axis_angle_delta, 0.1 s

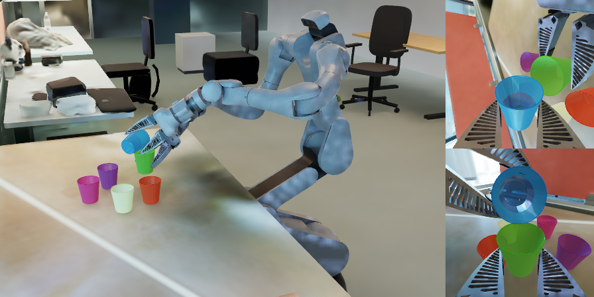R 552 59 119, 72 51 -47, 58 -81 0, 72. L 592 101 216, 79 -25 -56, -48 31 -82, 75. Base. Camera 827 1818 813, -29 -89 -34, -95 31 0

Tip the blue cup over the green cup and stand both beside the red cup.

right position: 0.0 0.0 0.0; gripper: 6.1
left position: 0.1 0.7 0.0; rotation: -0.81 0.18 0.56 7.6; gripper: 6.5
base: 0.0 0.0 0.0
